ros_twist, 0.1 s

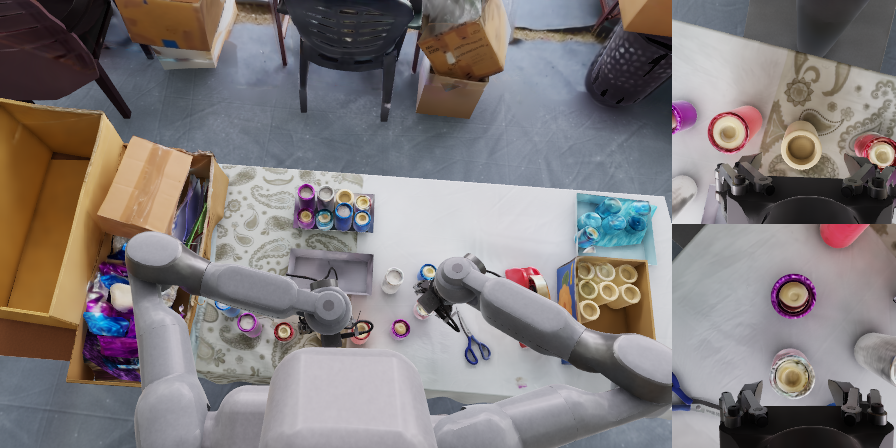R 322 -280 85, 2 0 -100, 74 67 1, 71. L 246 -6 139, 0 0 -100, -20 98 0, 89. Camera 70 -21 1326, 36 0 -93, 2 -100 1

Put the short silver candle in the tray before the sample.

right_twist: {linear: {x: -0.001, y: -0.001, z: -0.081}, angular: {x: 0.00, y: 0.03, z: 0.01}}
right_gripper: {position: 0.070}
left_twist: {linear: {x: 0.000, y: 0.000, z: 0.000}, angular: {x: 0.00, y: 0.00, z: 0.00}}
left_gripper: {position: 0.089}
